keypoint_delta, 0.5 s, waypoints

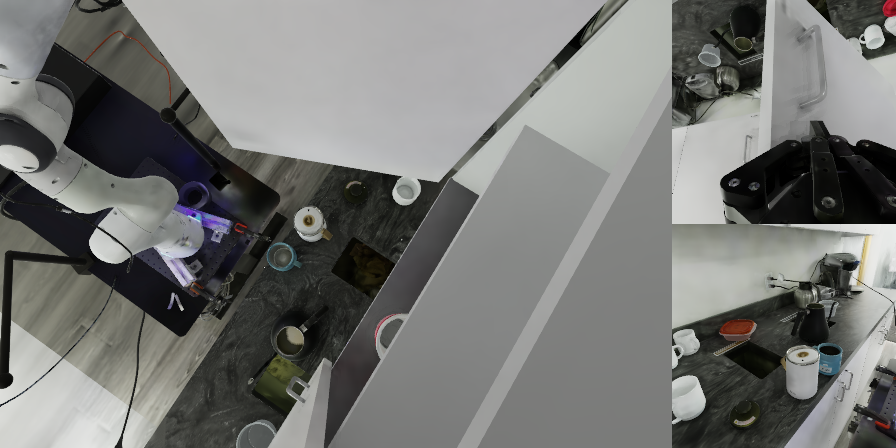R -193 630 346, 38 69 -62, 85 0 53, 0. Camera 1327, -1 99 16, 100 1 0

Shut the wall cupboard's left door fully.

R484501398520498509510498507
